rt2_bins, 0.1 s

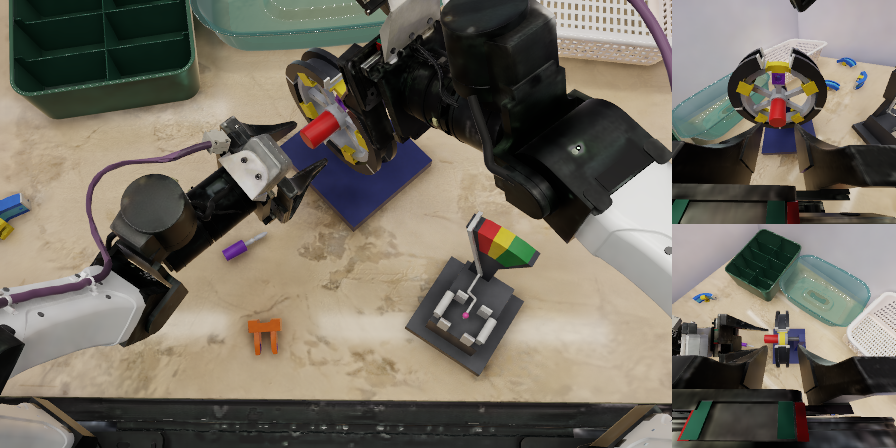R 342 -24 279, 64 60 -47, 69 -73 0, 50. L 334 46 154, 68 -74 -2, -73 -66 -18, 50. Camera -2 -2 848, 33 1 -94, 1 -100 -1

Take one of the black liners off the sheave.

0 128 128 128 128 128 128 107 129 127 128 128 128 128 106
